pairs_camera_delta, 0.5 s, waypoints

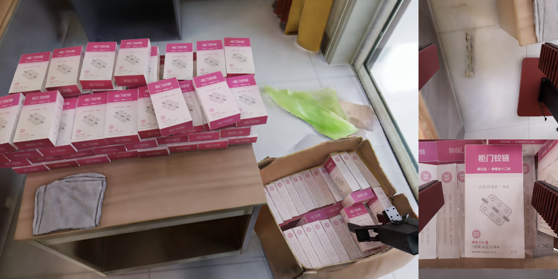R 433 231 821, -9 12 99, 97 -23 12, 81. L -455 69 437, 4 53 85, 100 3 -6, 86. Camera 1075, -3 -54 -84

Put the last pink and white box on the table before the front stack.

R: position x=+6 y=+13 z=+23 rotation rx=-0.4 ry=+0.1 rz=+0.3 grip=-1 | L: position x=+0 y=+0 z=+0 rotation rx=+0.1 ry=+0.0 rz=+0.0
